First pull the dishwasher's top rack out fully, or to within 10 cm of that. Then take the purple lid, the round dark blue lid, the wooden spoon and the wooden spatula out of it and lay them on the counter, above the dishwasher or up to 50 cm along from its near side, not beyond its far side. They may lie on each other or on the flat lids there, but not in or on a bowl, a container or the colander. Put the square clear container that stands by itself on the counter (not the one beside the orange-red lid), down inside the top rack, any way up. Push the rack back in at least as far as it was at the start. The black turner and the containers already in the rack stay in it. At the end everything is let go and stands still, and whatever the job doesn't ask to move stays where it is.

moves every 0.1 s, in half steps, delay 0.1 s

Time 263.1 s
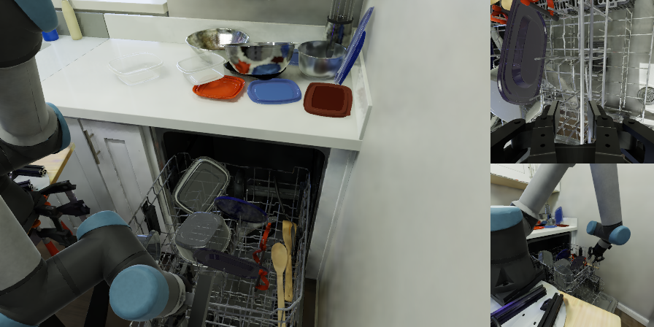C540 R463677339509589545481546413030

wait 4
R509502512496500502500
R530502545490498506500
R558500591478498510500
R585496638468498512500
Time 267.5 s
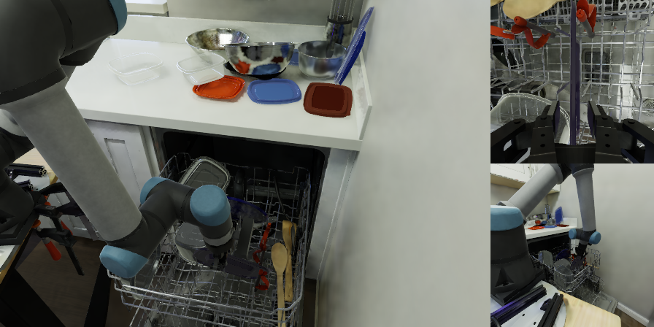C540 R482689373505597523480523405022

hold
R500502500500500500485
hold
hold
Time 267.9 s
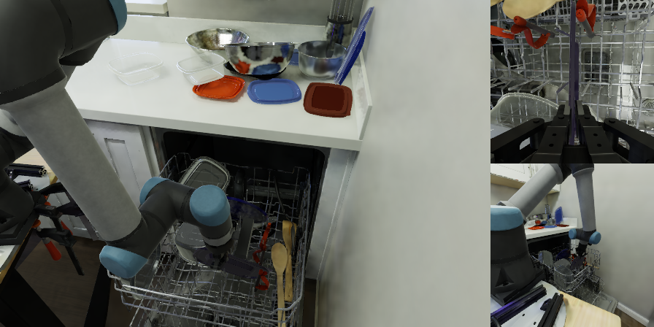C540 R482689373505597523480523405004

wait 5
R499488497
R499476495
R498464492
R499456490
R497452489
R498450487
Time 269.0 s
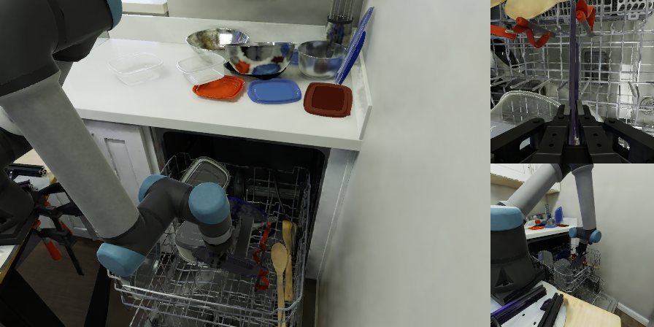C540 R481686372504597523480523405004

R498448487
R498448487
R497456489
R497456489
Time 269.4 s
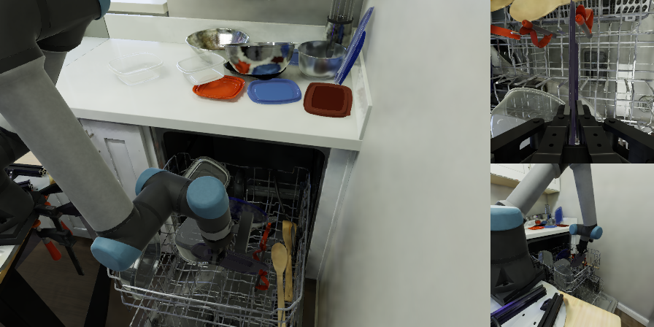C540 R481680370504597523480524405004

R497454489
R497452489
R497450489
R498448487
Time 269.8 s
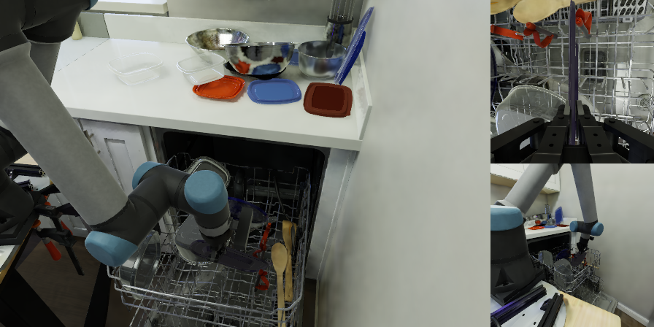C540 R481675369505597523480524405004

R498448487
R496448486
R496448486
R497456489
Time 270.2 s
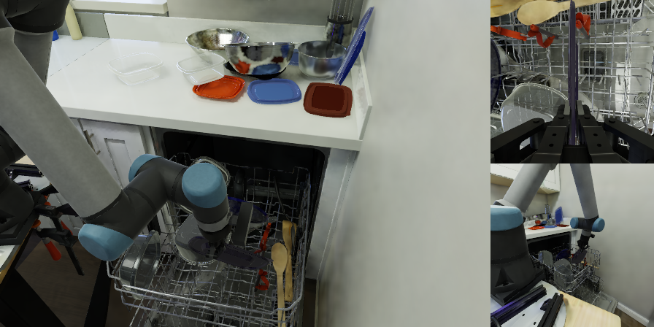C540 R481669368505597523480524405004

R498468492
R498478496
R499486497
R498492499
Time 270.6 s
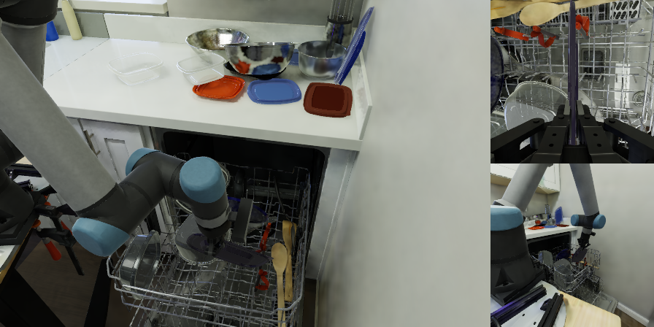C540 R480666367505597523480524405004

R498494499
R498494499
R498496499
hold
hold
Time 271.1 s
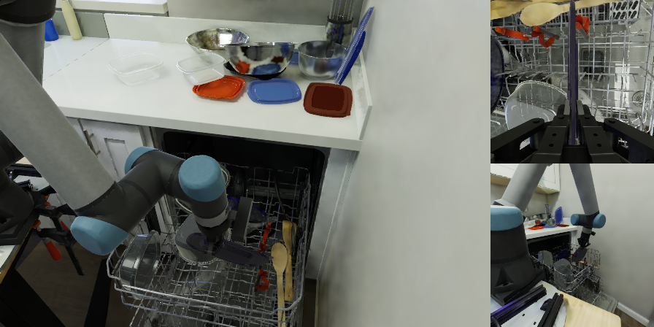C540 R480665367505597523480523405004

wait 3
R501492503
R499470509500496500496
R497434521499494497496
R492390539499490497496
R482346556499486495496
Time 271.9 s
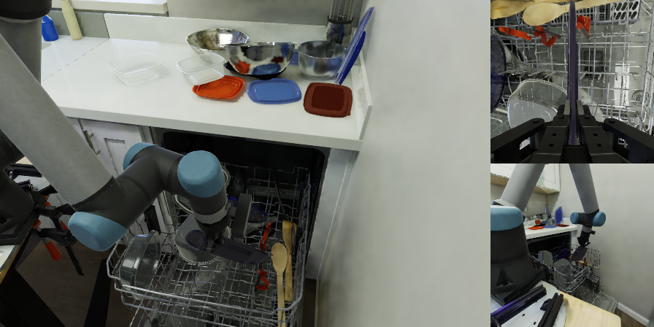C540 R480660368505597523481523405004

R463308576499484495496
R443278592499480495496
R418260607499478495496
R429312588499482495496
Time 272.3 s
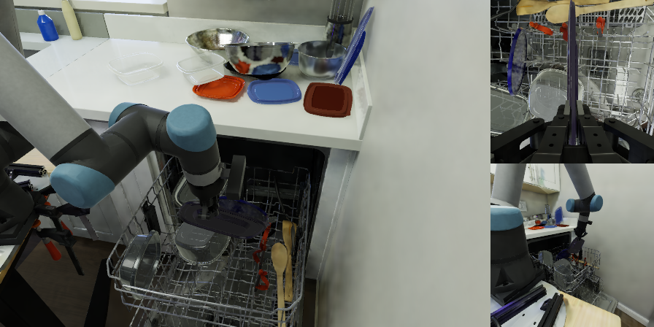C540 R476637377505597522488523403004

R406308596499482495496
R382308601499480495496
R353298612499478495496
R377342591500482496496
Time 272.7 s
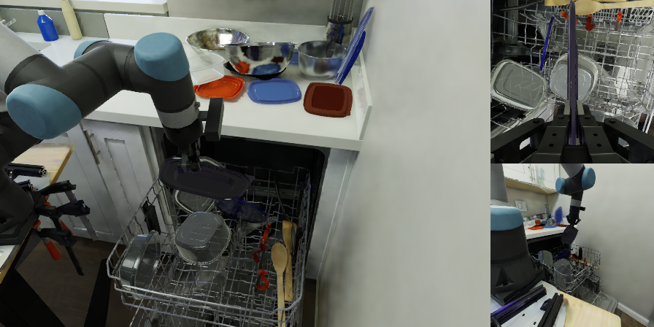C540 R464613389506597522496522403004

R358348591500482496496
R344360591500482496496
R328364591499480495496
R321376587499480495496
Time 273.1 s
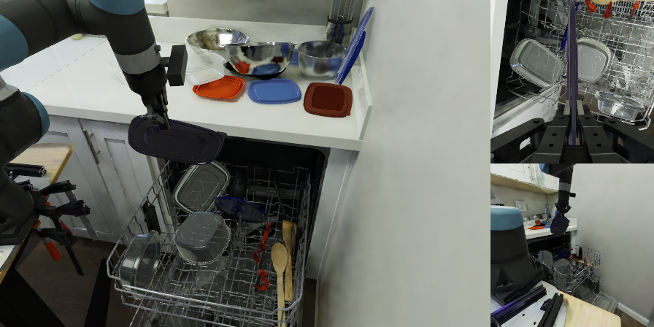C540 R446594400506597522504522403004

R329396577499482495496
R351420562500484496496
R386446546499488497496
R426468529501492498496
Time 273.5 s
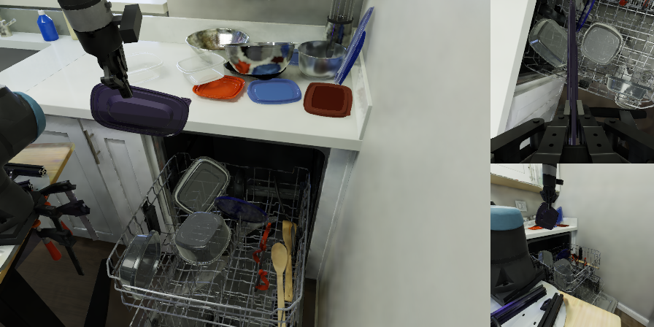C540 R427581409507597522512521403004

R458482517
R479492509
R490496506
R495500504
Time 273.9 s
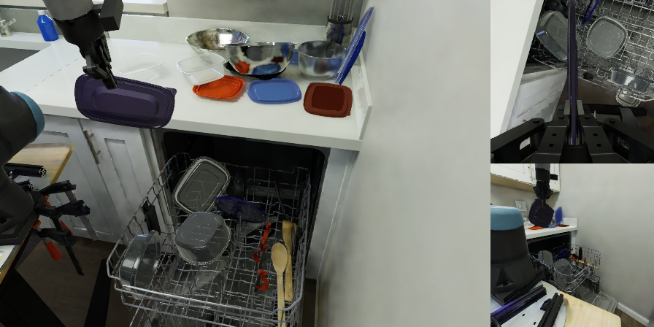C540 R422579410507597522514521403004

R498500503
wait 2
R500504512502498501496
R497510537511492504496
R493520577523482508496
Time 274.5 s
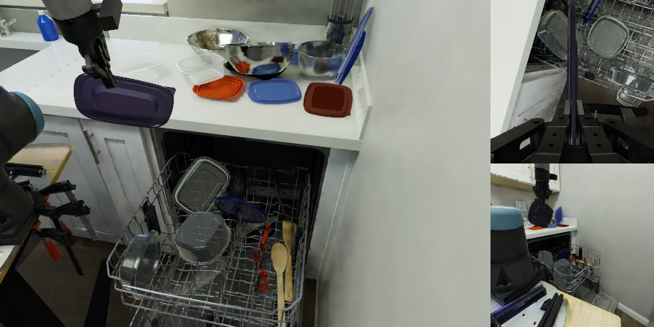C540 R421579412506597523515522404004

R484528625538470515496
R472534670552460523496
R453536708565452528496
R435532735573450533496
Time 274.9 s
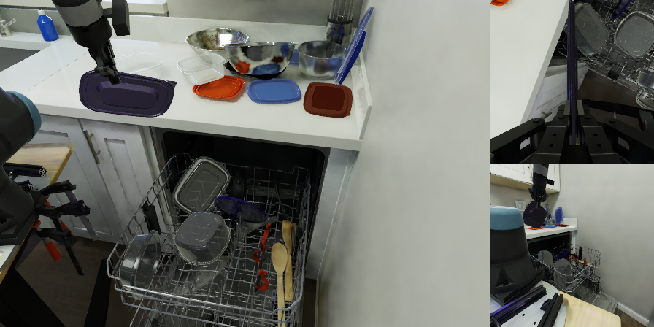C540 R419583427496592540525539411004

R416526747579450538496
R401516750582454542496
R421508687562466533496
R415502677561470535496
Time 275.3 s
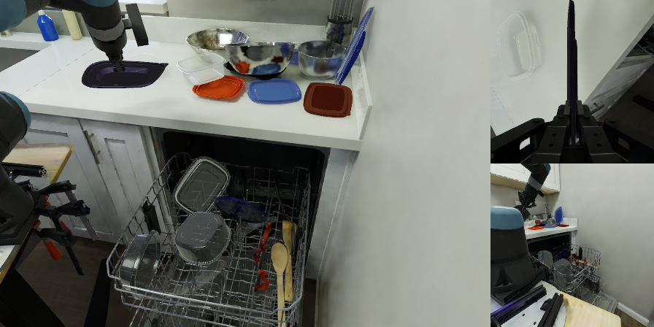C540 R409586457472572564532570436004

R413498664556476535496
R410494661555478536496
R416494648554482535496
R427494624544488532496
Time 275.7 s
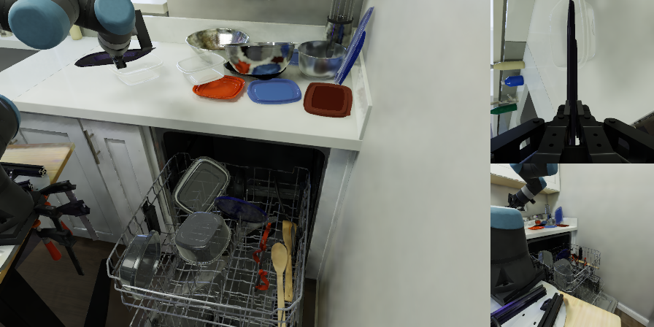C540 R399585477456550574527586458004

R446496591533492523496
R464498558521496516496
R479500532511498509496
R491502516506498506496
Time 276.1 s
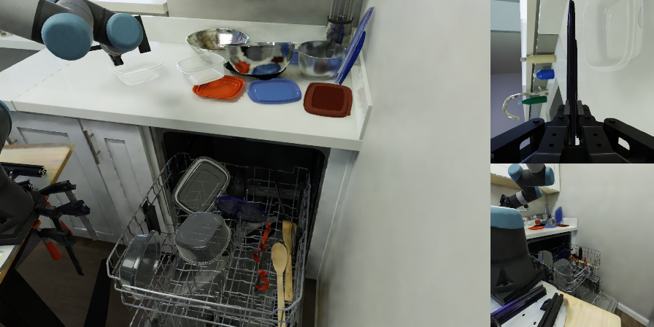C540 R392585487449536578520593470004

R496502507
hold
hold
hold
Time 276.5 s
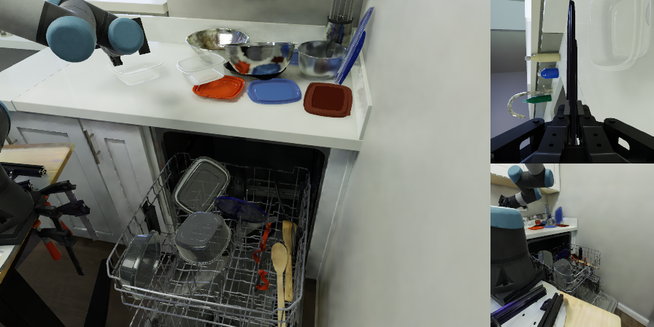C540 R392585488448534579518594471004

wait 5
R516542493
R543632476
R555720456
R547700458
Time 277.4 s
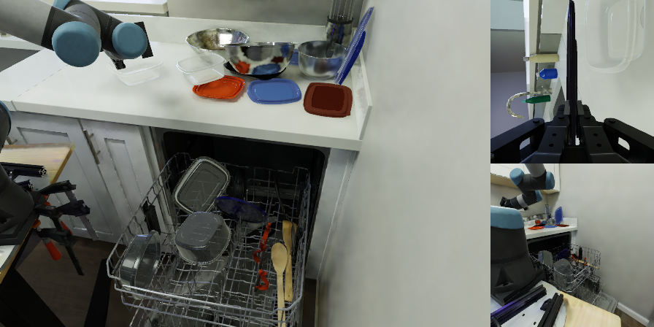C540 R396597486448534579519594472004

R532692456
R516630468
R506584478
R501548487
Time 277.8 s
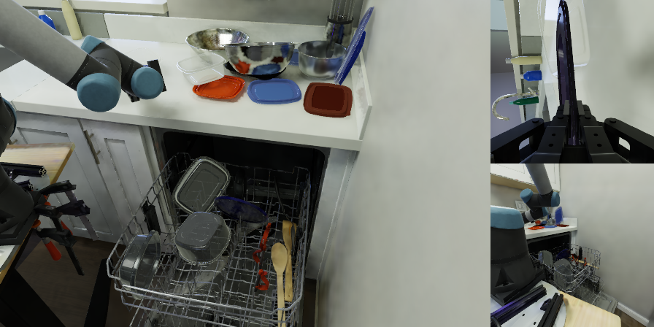C540 R400614483449534579519594472007

R496528491497500501493
R494516494497500501492
R494512494497500501492
R493508496499500502492
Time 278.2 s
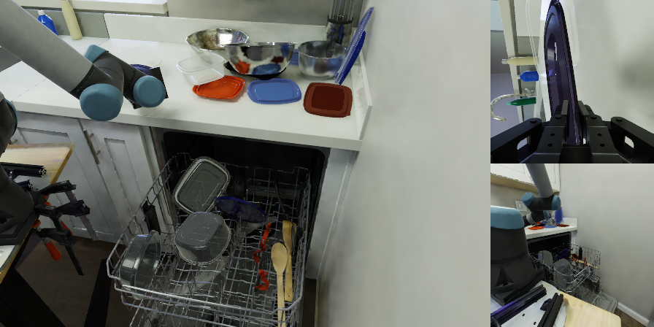C540 R400616482449534579519594472008

R493508496
R493506496
R493506496
R493506496
R495506497
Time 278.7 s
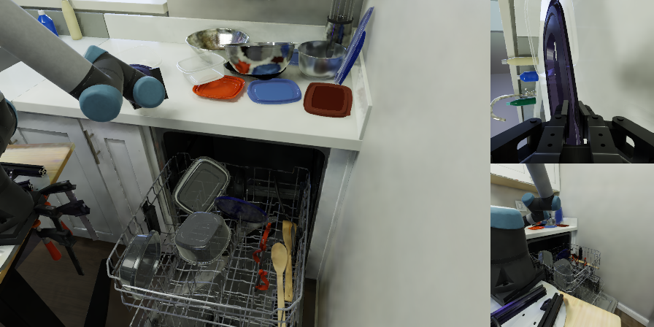C540 R400617482449534579519594472008

R495506497
R495506497
R495506497
R495506497
R495506497
R495506497
R495504497
R495504497497500501522
R495504497497500501522
R495504497497500501522
R495504497499498502522
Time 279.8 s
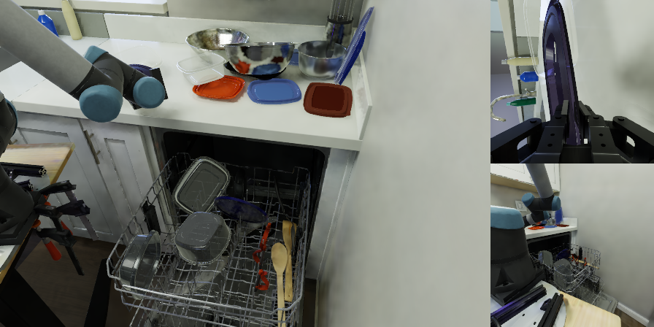C540 R400617482449534579519594471024

R495504497500498500511
R495502497
hold
hold
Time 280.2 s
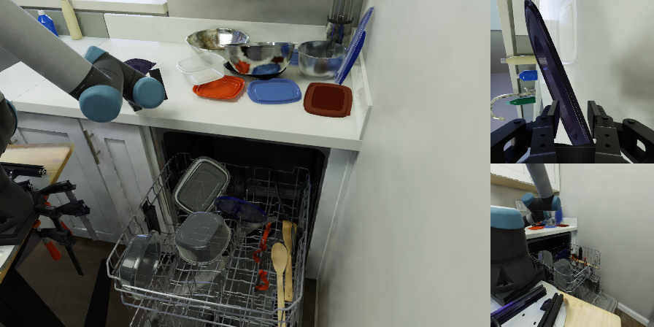C540 R399617481448534578519594471030

hold
hold
hold
hold
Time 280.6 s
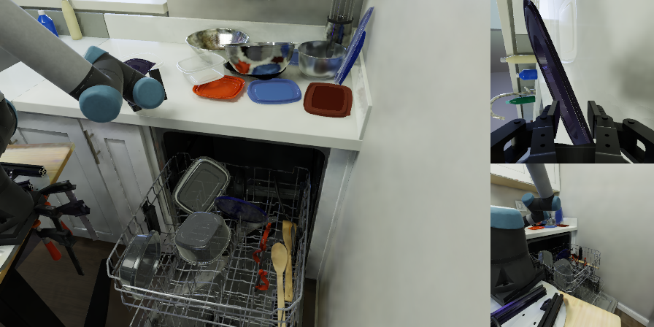C540 R399617481448534578519594472030

R506510497493502496500
R510520494487502490500
R514530492480502486500
R516534488477502484500
R518528480480500486500
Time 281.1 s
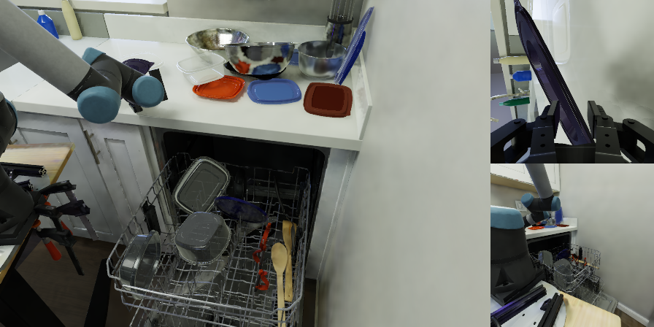C540 R400620481450540577522591466030

R522518473487500490500
R521510471492500493500
R522504469
R522502469
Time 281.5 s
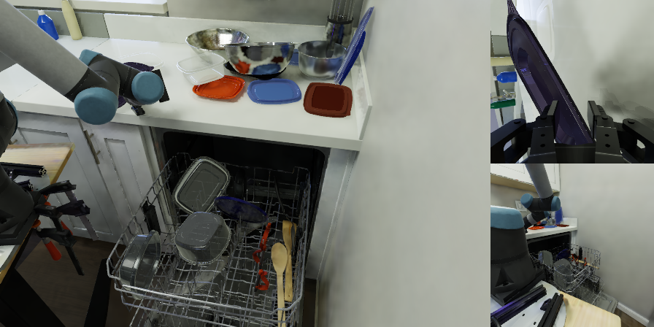C540 R403622477452546574525589461030

R522500469
R520498472
R518486476
R515474481
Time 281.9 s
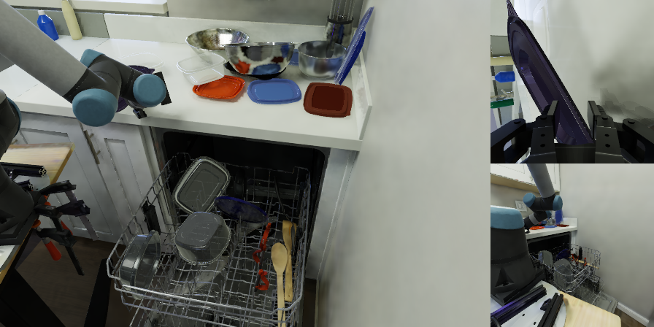C540 R405622474452547574526588461030

R514464483
R513458485
R514454487
R513460489
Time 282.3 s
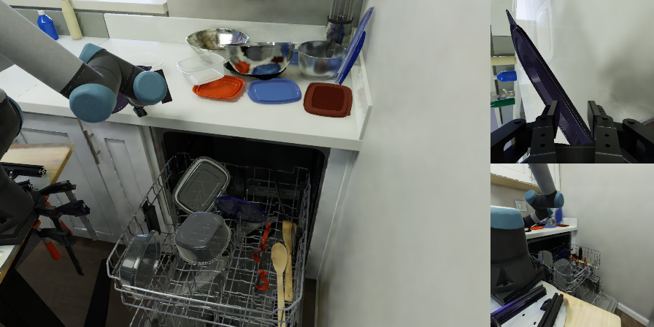C540 R406618472452547574526588461030

R508470493
R507480495
R505488499
R505494499
